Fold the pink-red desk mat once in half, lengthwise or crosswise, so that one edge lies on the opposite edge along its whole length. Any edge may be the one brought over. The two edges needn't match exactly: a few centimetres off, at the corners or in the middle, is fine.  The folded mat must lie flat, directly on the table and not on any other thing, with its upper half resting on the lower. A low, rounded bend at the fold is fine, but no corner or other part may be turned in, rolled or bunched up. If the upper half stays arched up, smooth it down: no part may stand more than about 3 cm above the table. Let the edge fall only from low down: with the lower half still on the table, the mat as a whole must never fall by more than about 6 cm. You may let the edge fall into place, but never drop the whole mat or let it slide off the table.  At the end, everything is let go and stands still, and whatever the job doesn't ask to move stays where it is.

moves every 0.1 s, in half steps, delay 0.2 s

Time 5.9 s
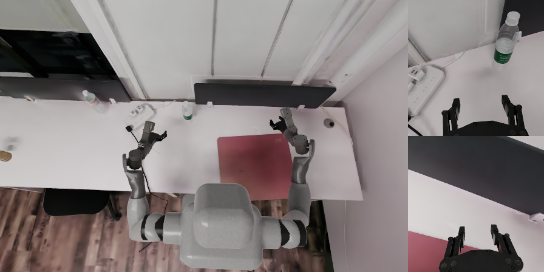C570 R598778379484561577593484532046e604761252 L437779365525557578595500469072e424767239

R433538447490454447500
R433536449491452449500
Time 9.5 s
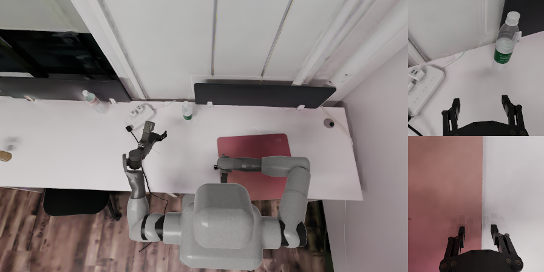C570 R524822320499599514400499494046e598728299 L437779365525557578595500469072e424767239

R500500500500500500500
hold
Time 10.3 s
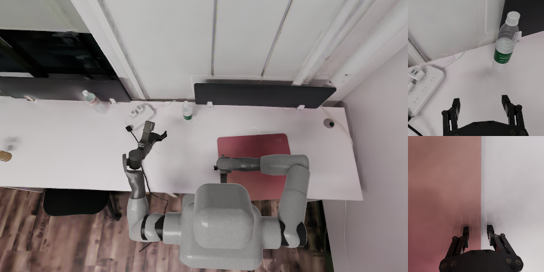C570 R523824319498599514400499494022e597726300 L437779365525557578595500469072e424767239

R500500500500500500491
R500500500500500500491
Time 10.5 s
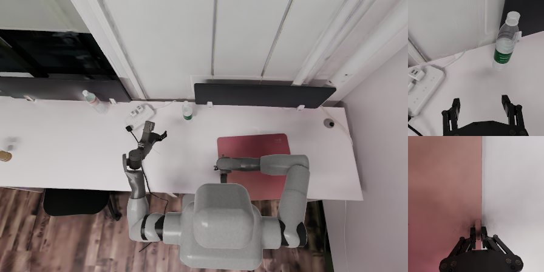C570 R523824319498599514400499494009e597726300 L437779365525557578595500469072e424767239

R500500500500500500491
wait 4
R502484499501500502491
R502466499502500506491
R509438504501500510491
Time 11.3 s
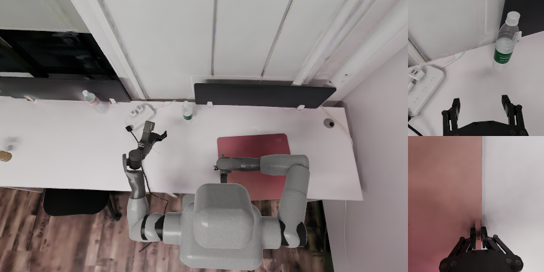C570 R523824319498599514400499494009e597725300 L437779365525557578595500469072e424767239

R516418504500500515491e557440489
R532400510501500520491e579428471
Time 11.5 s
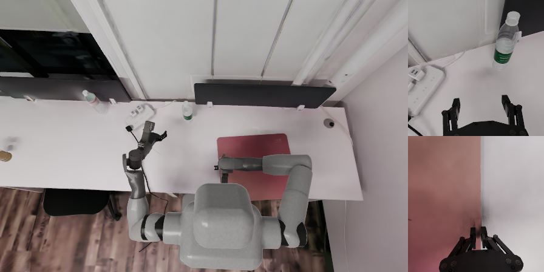C570 R524819319495599514400496494009e600723300 L437779365525557578595500469072e424767239

R545390513502498522491
R561392519502500522491
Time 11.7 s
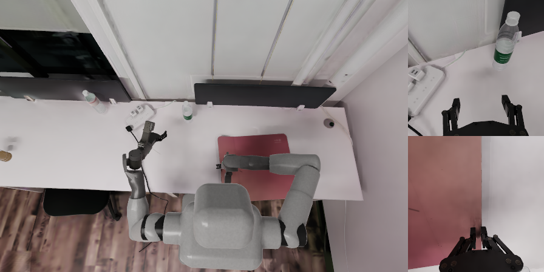C570 R526811319489599513401489494009e607717297 L437779365525557578595500469072e424767239

R570396521502502522491
R587406523503502520491
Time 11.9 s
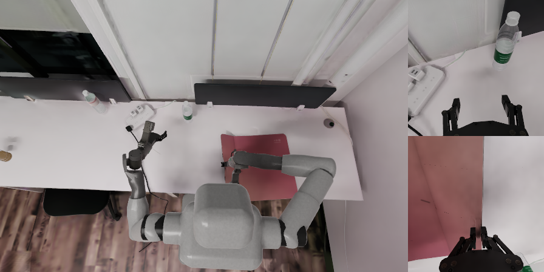C570 R531800319480597512402481493009e617710291 L437779365525557578595500469072e424767239

R595414523503502518491
R607428524502504516491
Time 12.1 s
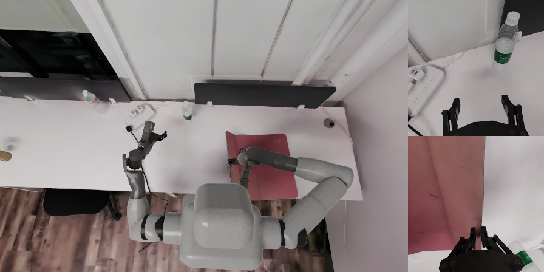C570 R538790321473595511404473493009e626705282 L437779365525557578595500469072e424767239

R614438524502504516491
R624456524502504514491
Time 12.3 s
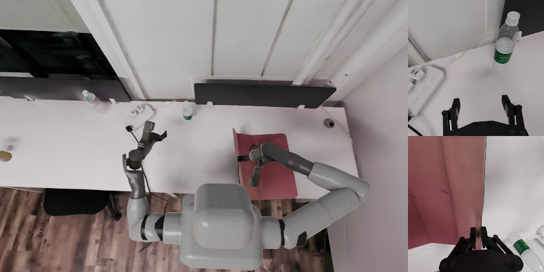C570 R548782322466593511406467493009e633702270 L437779365525557578595500469072e424767239

R628468525503504512491
R631484520503504510491
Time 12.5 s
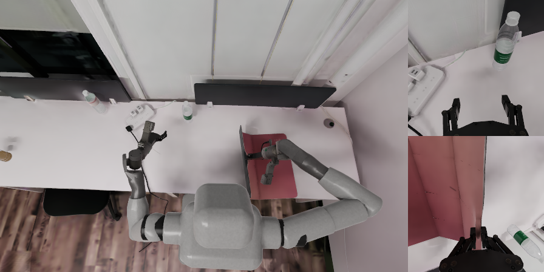C570 R556777323461592510408462493009e637700262 L437779365525557578595500469072e424767239

R633494517500506508491
R634514513498506507491
